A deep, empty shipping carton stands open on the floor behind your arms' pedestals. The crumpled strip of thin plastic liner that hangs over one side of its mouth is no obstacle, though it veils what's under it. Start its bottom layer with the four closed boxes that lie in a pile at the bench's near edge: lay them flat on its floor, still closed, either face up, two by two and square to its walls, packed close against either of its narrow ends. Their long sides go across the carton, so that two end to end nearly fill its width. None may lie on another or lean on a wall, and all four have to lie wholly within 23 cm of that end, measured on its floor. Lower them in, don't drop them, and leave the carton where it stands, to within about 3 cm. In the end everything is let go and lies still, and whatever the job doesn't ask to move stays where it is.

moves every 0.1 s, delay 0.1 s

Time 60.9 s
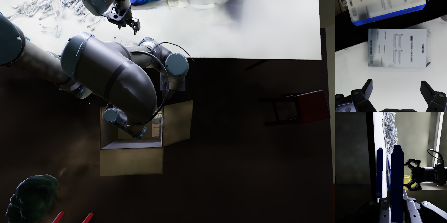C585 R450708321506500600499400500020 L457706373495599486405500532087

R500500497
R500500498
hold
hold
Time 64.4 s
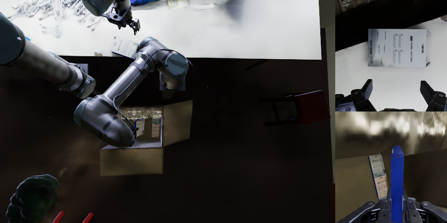C585 R456815225565574517576440474020 L457706373495599486405500532087

R518618466488495511490
R523607477488495510490
R524592486489496509490
R523574494490497507490
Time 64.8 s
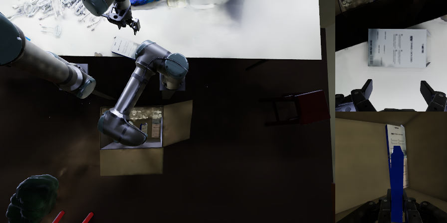C585 R462863210551586506586450491020 L457706373495599486405500532087

R519554498493498505490
R513532501496498503490
R506514501
R502503500
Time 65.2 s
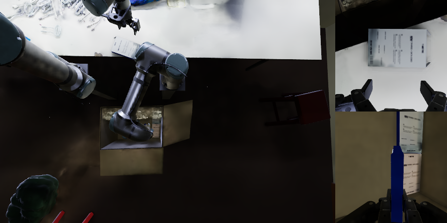C585 R468881209546589500589454497020 L457706373495599486405500532087

hold
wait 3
R503505499500500498490 L500506501504500499500
R506510498500501497490 L500511502507500498500
R509514498500501496490 L499515502509500497500
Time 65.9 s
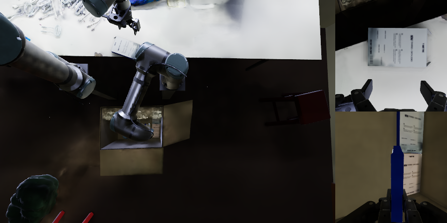C585 R469883209546589500589454497020 L457707374496599489405500532087

R508513499500501496490 L499512502508500497500
R507513499 L499512501508500497500
R505514499 L500511501508500497500
R504511500 L500509501506500498500
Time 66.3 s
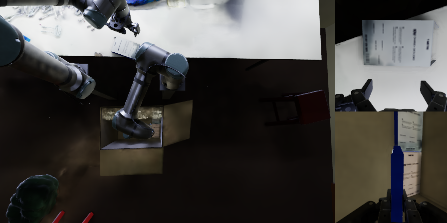C585 R472887208550587499586450497020 L457711374499600498405500532087

R502506500500500500539 L499509501506499498500
R501501501500500500539 L499511501507499498500
R500501500499500500539 L499512501508500497500
R500500500500500500529 L500512501507500497500
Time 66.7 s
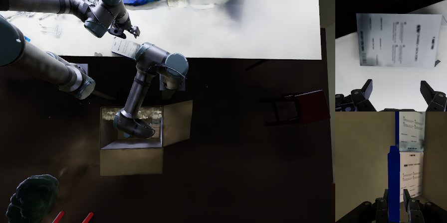C585 R472890208550587499586450497030 L457715375502600507405500531087

R496505500500500500516 L499511501507500498500
R492509501 L499511501507500498500
R489513500 L499510501507500498500
R494509502 L500507501504500498500
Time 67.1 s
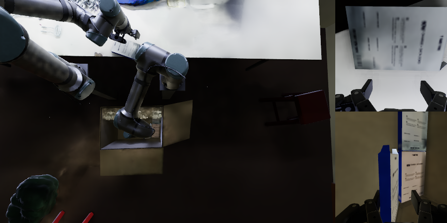C585 R471892208550587499587450497059 L457719375506598517405500531087

R494509501 L499509498
R493509501 L498512497
R493509501 L498511497
R494509501 L499505496
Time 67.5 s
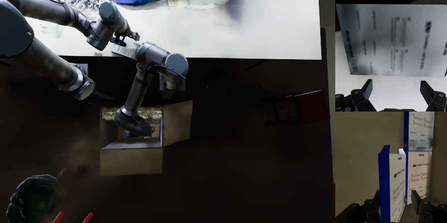C585 R468895208550587499587450497059 L456723375507598520405500531087

R493511501 L499500495
R492514501 L498500490500502500500
R493515502 L498500488500504500500
R494515501 L498500486500505500500
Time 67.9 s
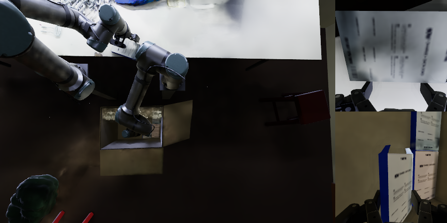C585 R466898208550587499587450497059 L456724373507598520405500532087

R495511501 L499499491500504500500
R491506501 L498499490500504500500
R487502502 L498499488500505500500
R486501502 L498500487500505500500
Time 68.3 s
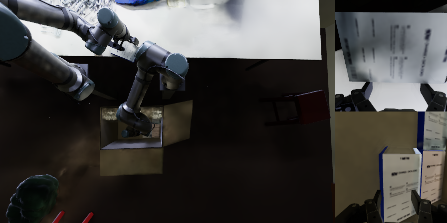C585 R464902209550587499587450497059 L455724368508598519407500538087

R492502501 L500499493
R497505501 L500498498
R505504500 L501495501
R511502501 L501494503
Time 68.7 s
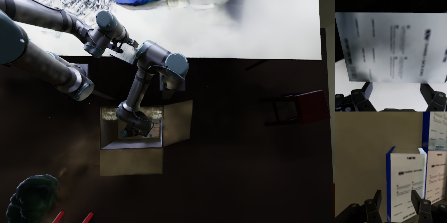C585 R461903209550587499587450497059 L455724366508598519409500541087

R516500499 L502493505
R515499497 L502494505
R513499497 L503494504
R507499498 L503492505496500502500
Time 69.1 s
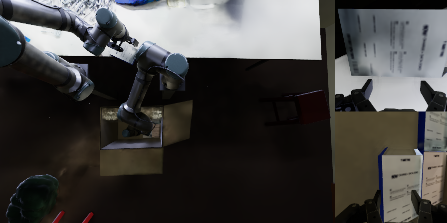C585 R466904209550587499587450497059 L455722367508598519409500541087

R504499498 L503489506492500504500
R502499498 L503487507490500505500
R500497498 L503488506490500504500
R498496498 L503489506491500504500
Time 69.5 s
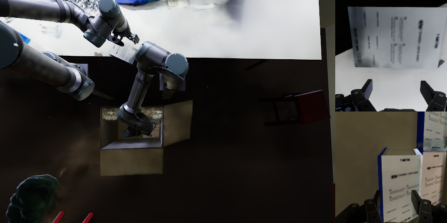C585 R467904209550587499587450497059 L456718369504599511409499541087

R496494499 L502490506492500503500
R495495499 L502492505493500503500
R495496499 L501495503495500502500
R497495498499500500493 L501496502496500502500
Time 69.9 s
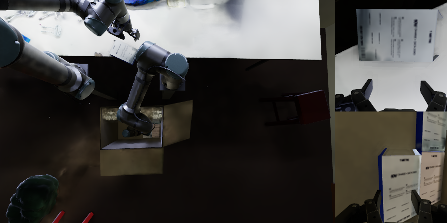C585 R466903209550587500586450497059 L457715371500600499409500541087

R497493498499500500493 L501497502
R498492498499500500493 L501497503497499501500
R497493498 L501497502
R498493499 L501497502497500501500
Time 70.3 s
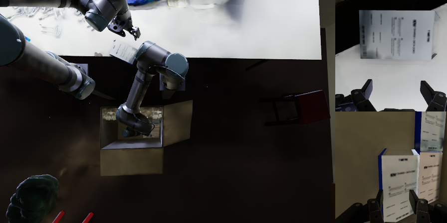C585 R466901209550586499586450497052 L457713371498600496409500541087

R498493498 L501497501
R498494498 L501497501498500501500
R498495498 L500498501498500501500
R498495499 L500498502
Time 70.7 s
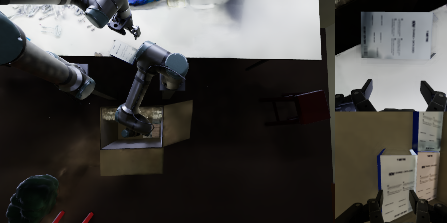C585 R465899209550586499586450497052 L458712372497600493409500541087

R498495499 L500499501498500501500
R497496498 L501498501
R498496498 L501498501
R498496498 L501499501499500500500
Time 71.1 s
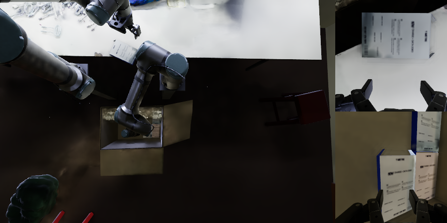C585 R465898209550586499586450497052 L458712372495599491409500541087

R498496499 L500499501
R498497498 L500498501498500500500
R498496499 L500498501
R498496498 L501498501
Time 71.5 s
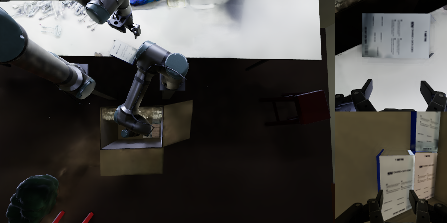C585 R465897209550586499586450497052 L458711372495599489409500541087

R498496498 L501499501499500501500
R498497498 L501499501
R498496499 L500499501
R498497499 L500499501
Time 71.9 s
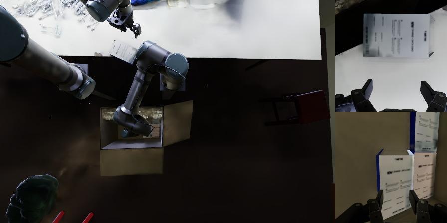C585 R465896209550586499586450497052 L458711372495599488409500541087

R498498498
R498499498
R498499499
hold
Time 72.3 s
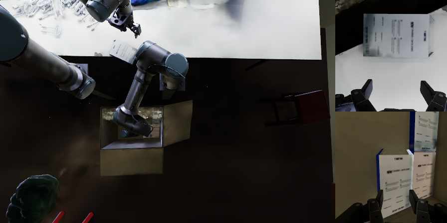C585 R465895209550586499586450497052 L458711373495599488409500541087

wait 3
R499496500501499500500
R495484502501496499500
R491466507502492497500
R486446513502489494500
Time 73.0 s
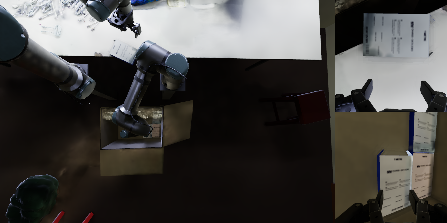C585 R463892209551586501586449499052 L458711373495599488409500541087

R485428520503487491500
R487410529503485489500
R492395539502483487500
R498383550501482485500
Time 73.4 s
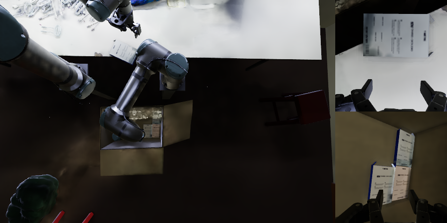C585 R459864218559579514579439511052 L458711373495599488409500541087

R505376559499483483500
R513372566498484481500
R522374570497486480500
R527382569496488481500
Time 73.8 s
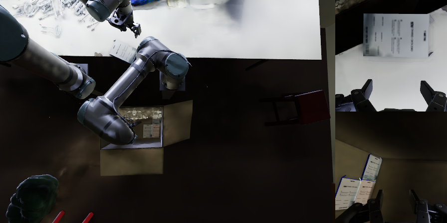C585 R460824237569567526562426525052 L458711373495599488409500541087

R531395565496490482500
R529413556496493485500
R525434543496495488500
R516460527497497493500
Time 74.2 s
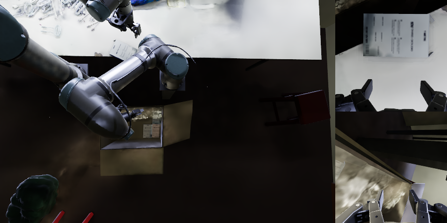C585 R471782263580550534537415536052 L458711373495599488409500541087

R507483511499498496500
R502496503
hold
hold
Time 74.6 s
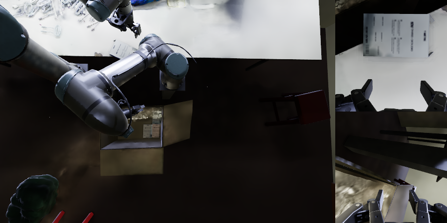C585 R474774268581546535532414539052 L458711373495599488409500541087

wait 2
R501498506501499500500
R501490521505494500500
R501478543510488500500
R498464562515481499500
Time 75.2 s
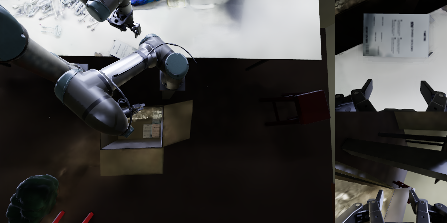C585 R474772273580544540530412537052 L458711373495599488409500541087

R494451576518475498500
R487440583520471497500
R480432584520468496500
R474429579519468495500
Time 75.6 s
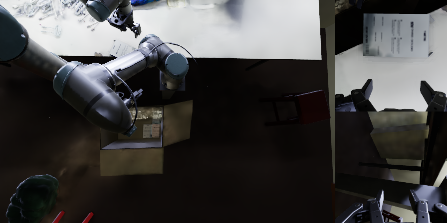C585 R471754301563529572518404523052 L458711373495599488409500541087

R469430569517468494500
R466435557515471493500
R467445543512474493500
R473458530509480494500
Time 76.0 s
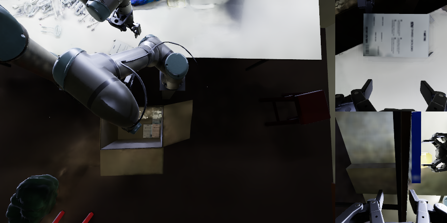C585 R459729325530507595505400506052 L458711373495599488409500541087

R483475517505487497500
R492489507502495499500
R498497501
hold
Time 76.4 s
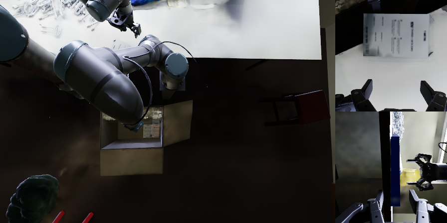C585 R453720331516500599500400500052 L458711373495599488409500541087

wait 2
R501500505
R503500511
R504500516
R504500517
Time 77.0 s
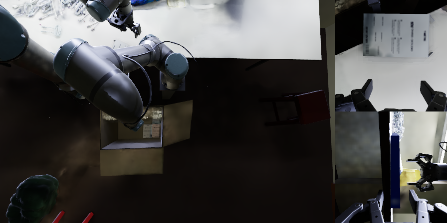C585 R454720333516500599500400500052 L458711373495599488409500541087

R503500517
R503500515
R502499509501500500460
R501500503501500500460
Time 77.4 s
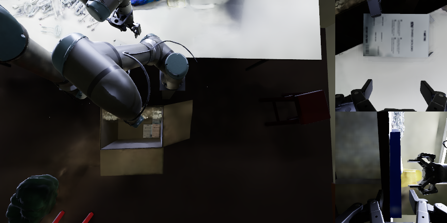C585 R455720339516500599500400500051 L458711373495599488409500541087

R500500500501500500460
R500500500500500500465
R500500500500500500480
R500500500500500500480
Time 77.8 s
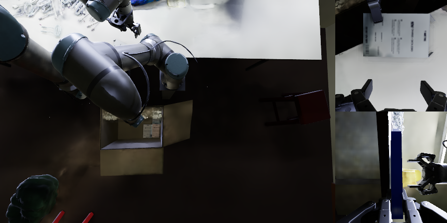C585 R455720340516499599500400499020 L458711373495599488409500541087

R500500500500500500480
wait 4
R500494500
R500488500
R501486495
R502489491
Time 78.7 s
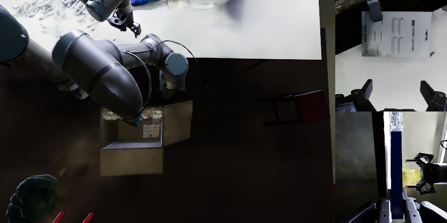C585 R455718340516499599500400499020 L458711373495599488409500541087

R503491487
R503492486
R503492485
R503492485
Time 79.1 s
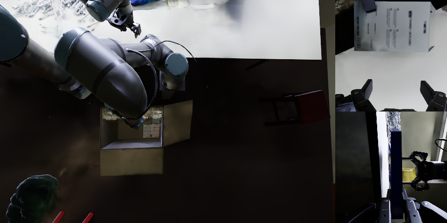C585 R456714335516499599500400499020 L458711373495599488409500541087

R503491486
R503491486
R502494491
R502494490
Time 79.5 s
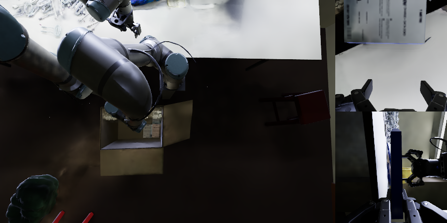C585 R458711330516499599500400499020 L458711373495599488409500541087

R503493489
R503491486
R503491486
R503491486
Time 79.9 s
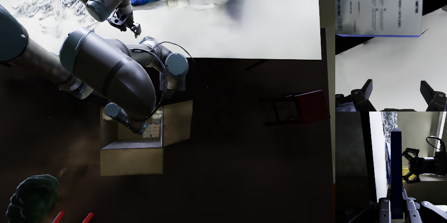C585 R459709327516499599500400499020 L458711373495599488409500541087

R503491485
R503492486
R503492486
R502494491
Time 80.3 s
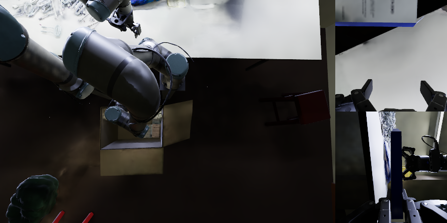C585 R460706321516499599500400499020 L458711373495599488409500541087

R501497495
hold
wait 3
R501505495498501502490
R504520483495507509490
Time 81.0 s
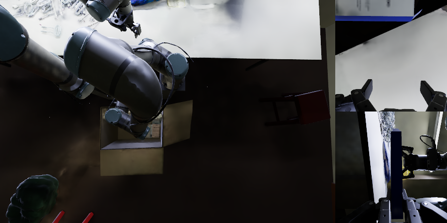C585 R460705320516500599500400500020 L458711373495599488409500541087

R508542463491516519490
R509564442488525527490
R507579422485532531490
R500587404484537532490
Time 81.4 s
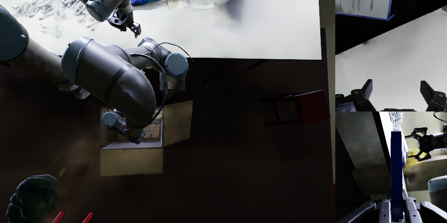C585 R463721304535519592526404509020 L458711373495599488409500541087

R491587391484541530490
R482580385485542526490
R475568389485541521490
R473553401487536515490
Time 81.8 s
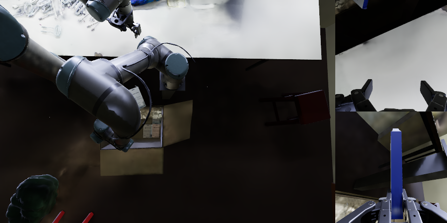C585 R460752264561553558563423504020 L458711373495599488409500541087

R475537422490528510490
R483522451494517505490
R492509480497507502490
R498503497
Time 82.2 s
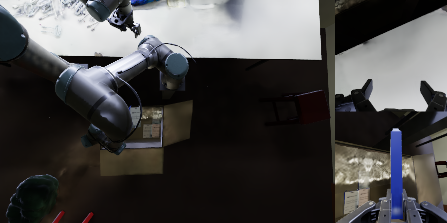C585 R453764238568567530572431492020 L458711373495599488409500541087

hold
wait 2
R499506499
R497519494
R494540486500500501490
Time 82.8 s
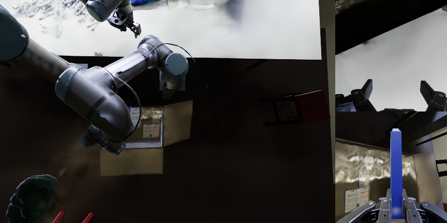C585 R452766237568567529572431491020 L458711373495599488409500541087

R493562480499500502490
R494582476499500503490
R497597477498499504490
R502610481498499504490
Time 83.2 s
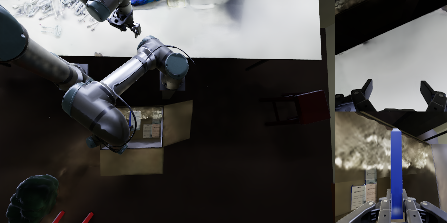C585 R450785231567569528573432492020 L458711373495599488409500541087

R508618488498499504490
R514623496498500503490
R520622504498500503490
R526617513498500503490
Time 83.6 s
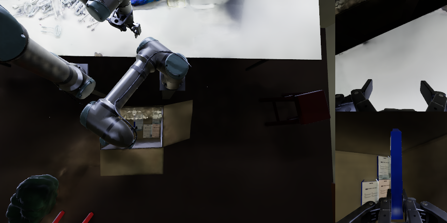C585 R451827226563573527576436495020 L458711373495599488409500541087

R529607519498499503490
R530594523498499503490
R527577523
R522557521
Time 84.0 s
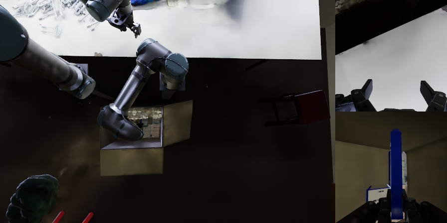C585 R462871233560576525579439497020 L458711373495599488409500541087

R514534514500500501490
R507514506
R502503501
hold
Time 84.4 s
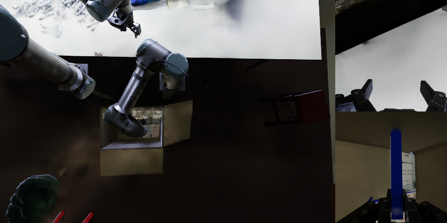C585 R467883238559577524580440498020 L458711373495599488409500541087

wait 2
R504505501500500498490
R507510502500500497490
R509514502499500495490
R508514503499500496490
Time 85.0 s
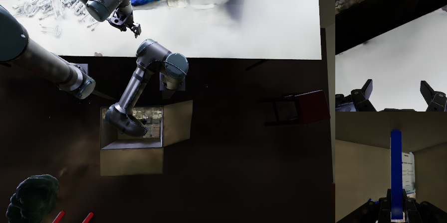C585 R468885238561576524578438497020 L458711373495599488409500541087

R506515502499500497490
R505515501
R503511500
R502505500500500500532
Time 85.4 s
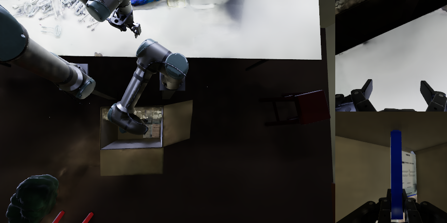C585 R470890239563574524576436498020 L458711373495599488409500541087

R501501500500500500532
R500500499500500500532
R500500499500500500522
R500500500500500500510
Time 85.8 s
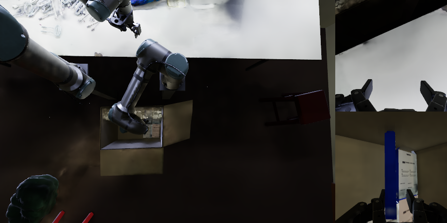C585 R471891239563574524576436498042 L458711373495599488409500541087

hold
hold
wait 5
R497505500
R494510500
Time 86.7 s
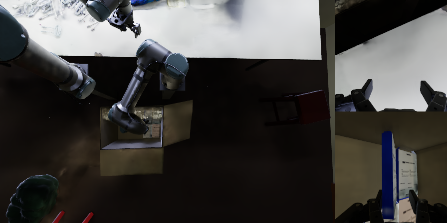C585 R471891239563574524576435498052 L458711373495599488409500541087

R493511500
R492511501
R492511501
R490514501
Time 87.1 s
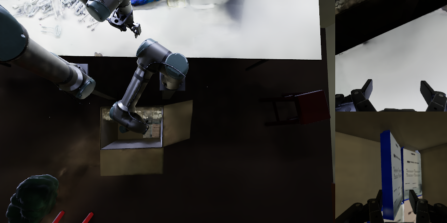C585 R469895239563574524576435498052 L458711373495599488409500541087

R494509501
R494510500
R495511500
R494512500
